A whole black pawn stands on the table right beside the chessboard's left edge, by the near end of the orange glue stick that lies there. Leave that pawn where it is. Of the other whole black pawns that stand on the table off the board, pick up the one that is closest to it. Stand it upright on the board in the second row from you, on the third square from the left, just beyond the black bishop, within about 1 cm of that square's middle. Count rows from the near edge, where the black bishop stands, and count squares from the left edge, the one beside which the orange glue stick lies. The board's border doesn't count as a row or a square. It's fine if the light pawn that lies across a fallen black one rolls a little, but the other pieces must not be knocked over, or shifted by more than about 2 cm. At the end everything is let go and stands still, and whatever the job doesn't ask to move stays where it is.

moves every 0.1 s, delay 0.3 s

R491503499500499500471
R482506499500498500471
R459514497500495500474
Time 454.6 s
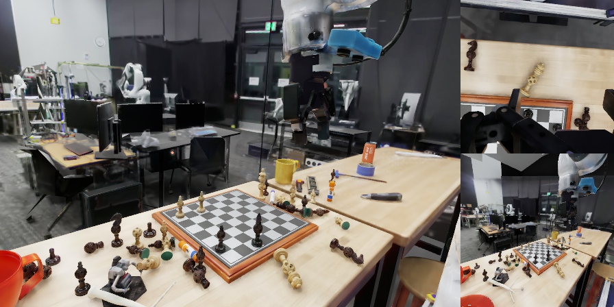C514 R542525369515598485430499428083e618466297

R440520496500493500484
R423525495499491500494
R413526495499491499500
R407526496499491499500
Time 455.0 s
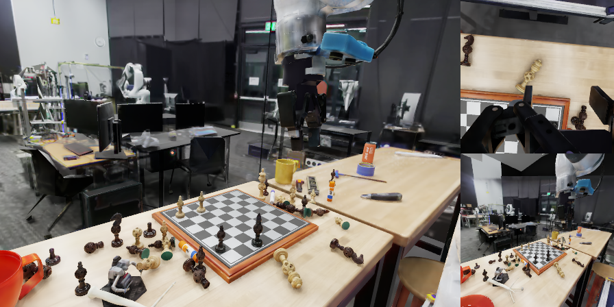C514 R537528369515598486433500426057e616464299

R404526496498491499500
R403526496498491499500
R403526496498491499500
R402526497498491499500
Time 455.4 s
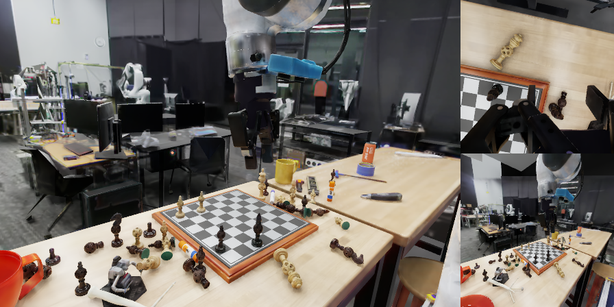C514 R514536366516598489441501419053e604460309

R402526499499490499500
R402526501500490498500
R402527501500490498500
R402529501500491499500
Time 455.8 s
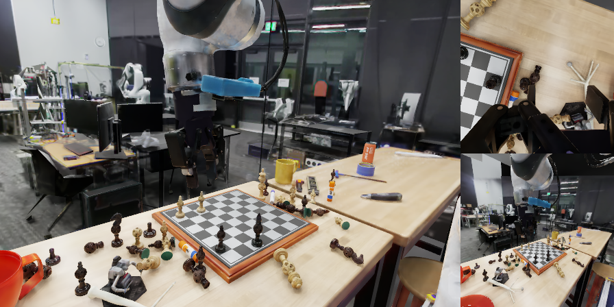C514 R488545363517598490451499413053e585458323

R401532501500491499500
R404539501500491499500
R407545501500491499500
R420553501500491499500
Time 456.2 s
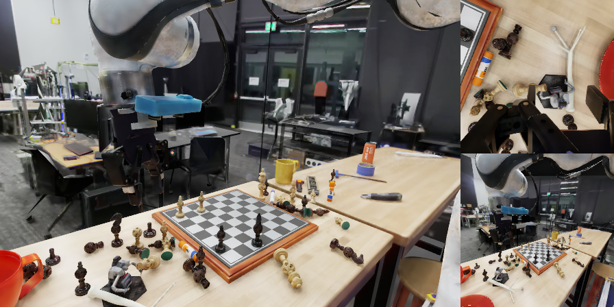C514 R462554362518598492462499408053e564464336

R432559502500492498500
R454551504500494498500
R469541505500495499500
R482521507501496500500
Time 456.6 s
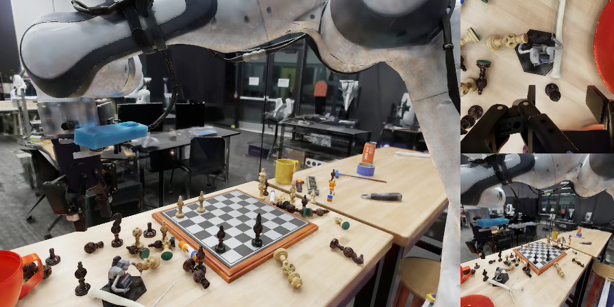C514 R439569360519598494472499404053e543478345

R488505507501497501500
R491496506502498501500
R493493505
R495494505
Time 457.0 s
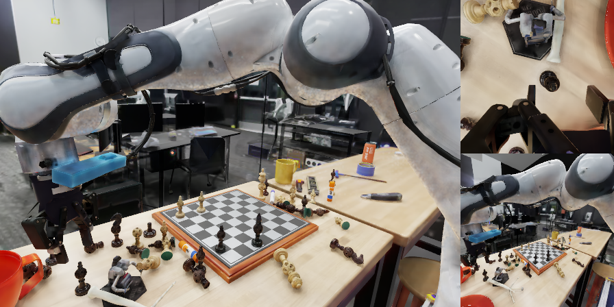C514 R431583360521598493475499403053e533490348

R496496504
R498497504
R499499503
R501500502
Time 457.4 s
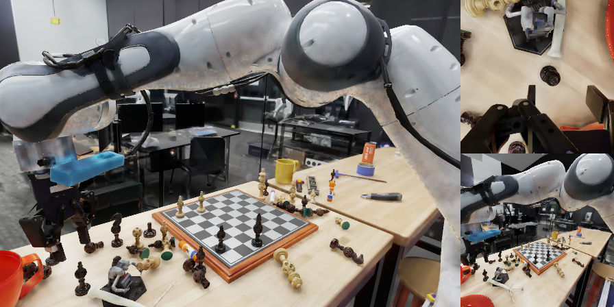C514 R429582360520598494476499403053e533490348

R502500501
hold
hold
hold
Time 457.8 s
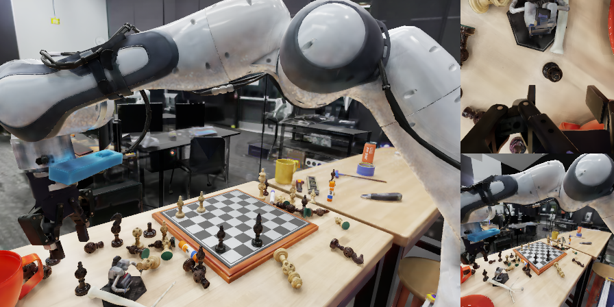C514 R428581361520598495477500403053e532491347

hold
hold
R503509499
R506517499
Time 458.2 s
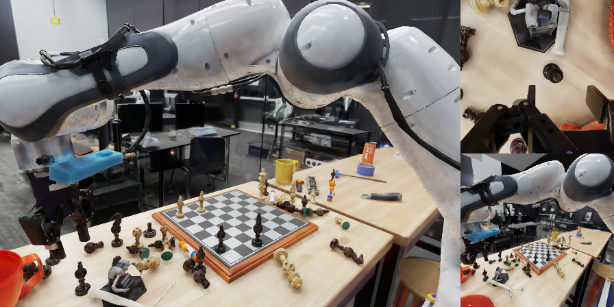C514 R429581361520598495477500403053e532491347

R508529498
R509538498
R507537499
R505533499
R503522500
R502514500
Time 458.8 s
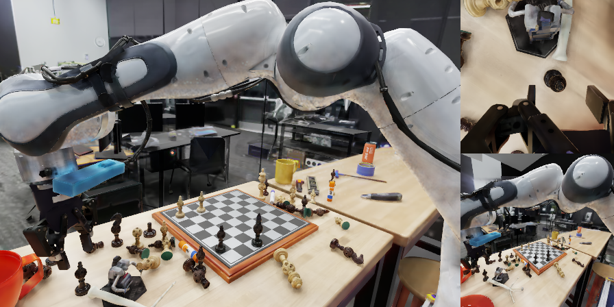C514 R431588361522597495477500403053e531492348

R501507500
R500504500
R500503500
R500503500
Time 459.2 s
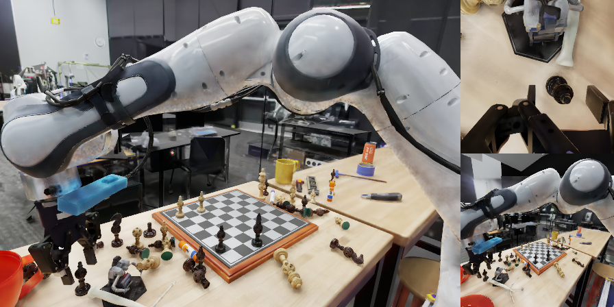C514 R432595361523597495478500403053e531493348

R500503500
R500503500
R502502500500501502460
R503500500500501501460
R504498500500501501460
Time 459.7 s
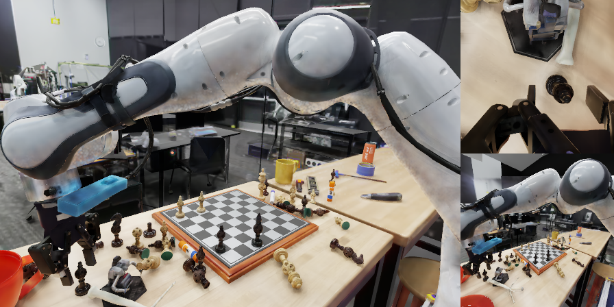C514 R431595361522597495478500403053e531493348

R503496500500501500460
R503495499500500500469
R501496498500500500479
R501498497500500500479
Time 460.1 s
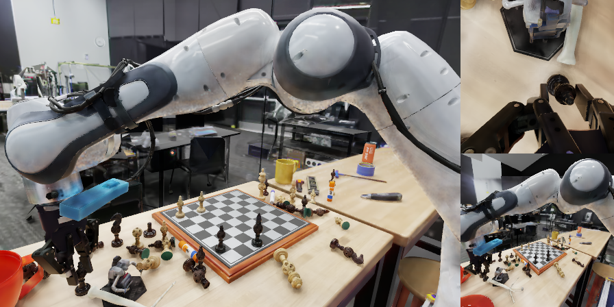C514 R431597361520598495478500403026e531493349

R500500498500500500479
R499501498
R499502499
hold
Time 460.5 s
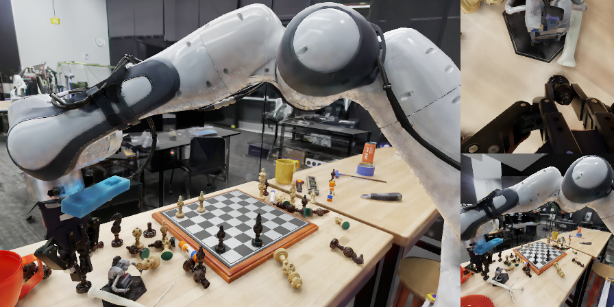C514 R432595361520598496478500402021e532492348

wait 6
R499491500500502500490
R499482500500503500490
R499458501500506500490
R500436500499508499490
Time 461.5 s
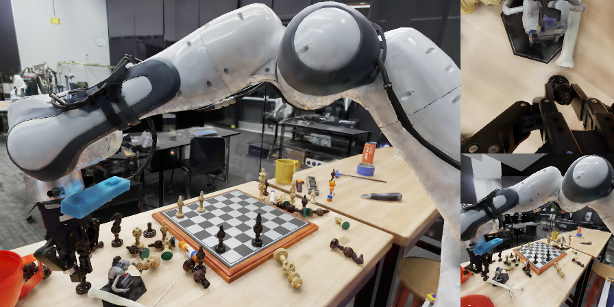C514 R432595361520598495477500403021e532491348

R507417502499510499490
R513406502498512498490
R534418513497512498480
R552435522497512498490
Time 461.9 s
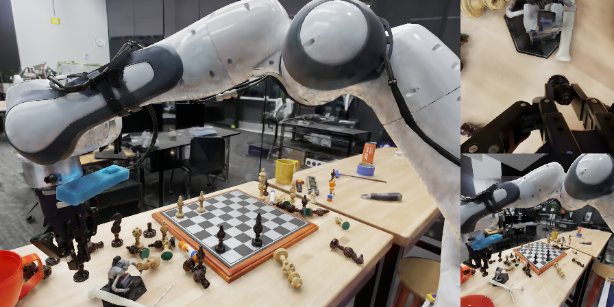C514 R431586362519598496472501404020e534489348

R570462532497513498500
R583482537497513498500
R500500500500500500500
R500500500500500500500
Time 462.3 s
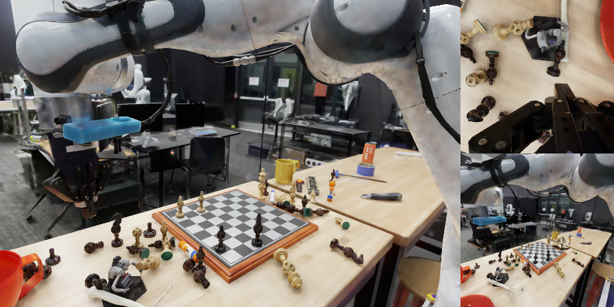C514 R438563368518598494461502408000e542480346

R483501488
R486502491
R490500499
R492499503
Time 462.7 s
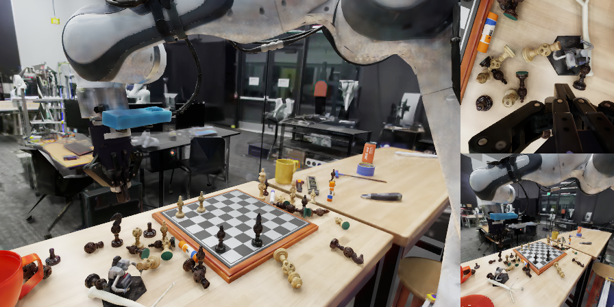C514 R448560374518598493455502411000e550474346

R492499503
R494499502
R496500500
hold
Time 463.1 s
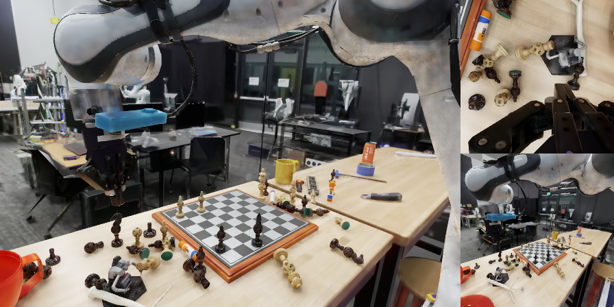C514 R447561372518598493455502410000e549474346

R501499499
R503498499
R504498500
R503498500
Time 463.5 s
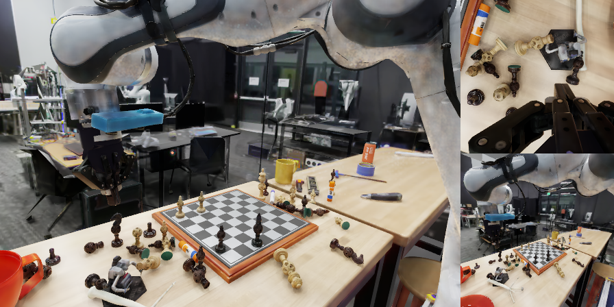C514 R445561373518598493455502411000e548475346

R502499500
hold
hold
hold
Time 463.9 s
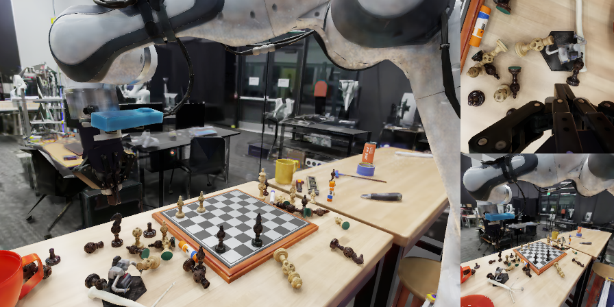C514 R445561373519598493455502411000e547476346

R494505496500501501540
R487510493500502501540
R474522487501505503540
R462534482501508504533
R458547481502510505524
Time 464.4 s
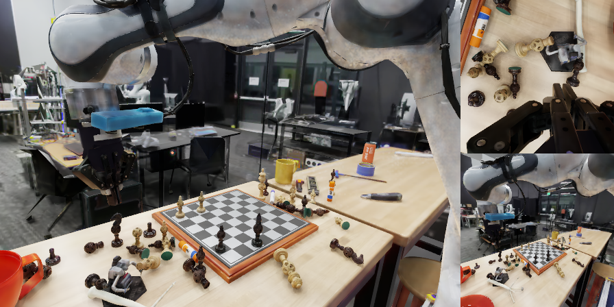C514 R445561373519598493456502410008e547476346

R459556483502511506515
R469562488503512506506
R479564493503512506500
R489555497503511505500
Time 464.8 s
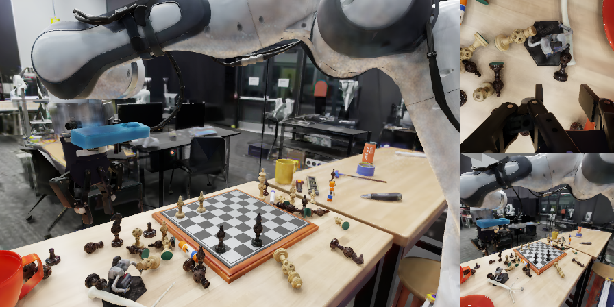C514 R438569367516598492451501413043e542480346

R497545498503509505500
R500526500502507504500
R501512500502505503500
R500503500502504502500
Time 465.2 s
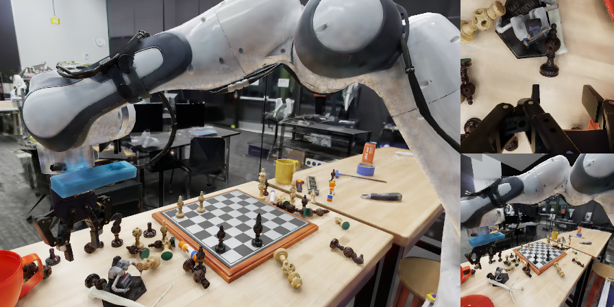C514 R431587364512599492444500417046e537485347

R500500499502504502500
R500500499502503502500
R503507499503504503500
R508514498503504503500
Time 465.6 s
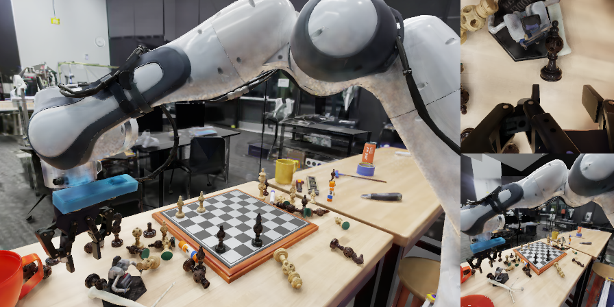C514 R431592364511599492442500419046e536486348

R513521497503503502500
R516525497503503502500
R514522498502503502500
R512519499502502501500
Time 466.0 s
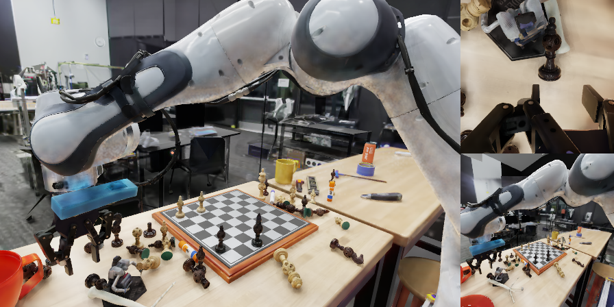C514 R431594364508599493440499420046e536486348

R509511500
R506507500
R504503500
R503501500
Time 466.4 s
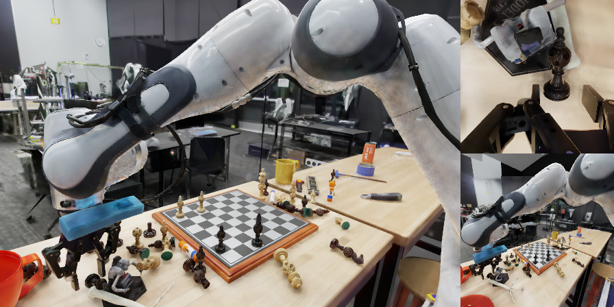C514 R434602363507600494438500421046e537486348

R503500500
R502499500
R502499500
R503499500
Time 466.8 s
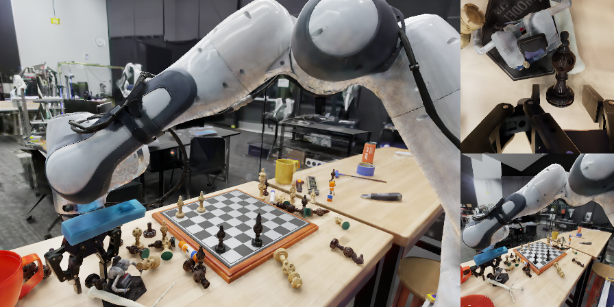C514 R434603363507600494438500422046e537486348

R503498500501501500460
R502498500500500500460
R501498500500500500460
R500499500500500500468
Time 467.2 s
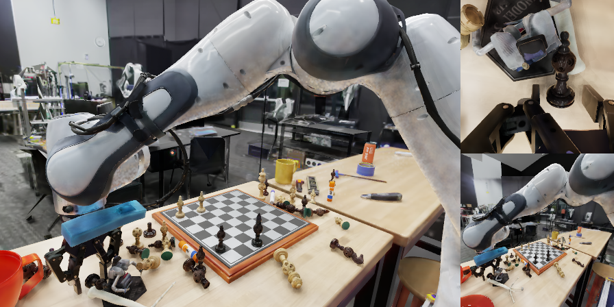C514 R435603363507600495438500422044e537486348

R500500500500500500472
R500501500500500500472
R500501500500500500472
R497497501
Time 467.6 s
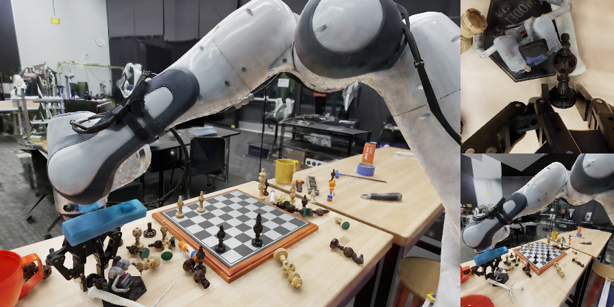C514 R435603363507600495437500422028e537485347

R493493501500500501490
R489486502501501501490
R485480503501501502490
R484463503502501503490
R485448503502501503490
R491431505503502503490
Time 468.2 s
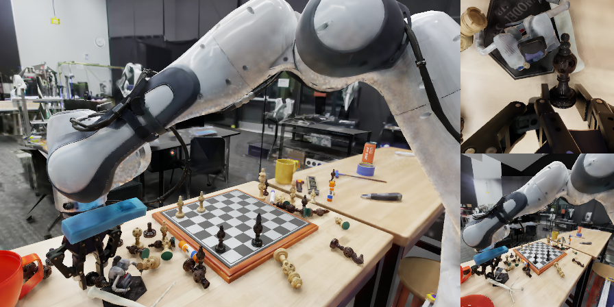C514 R434601364505600496437500422028e538484347

R497420507503502502490
R516426520503503502490
R532438532503503502490
R550464545503503503490
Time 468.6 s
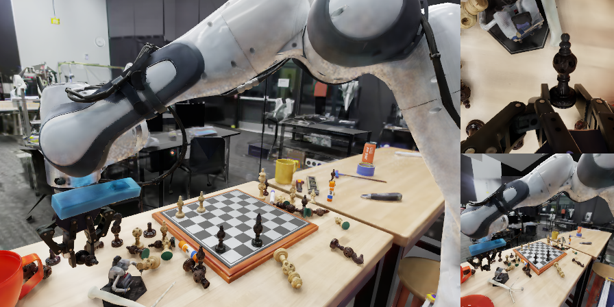C514 R430587365500600499436499423028e541480345

R564486552502502503490
R569500554501501504490
R570506553501500505490
R569506551501500505490
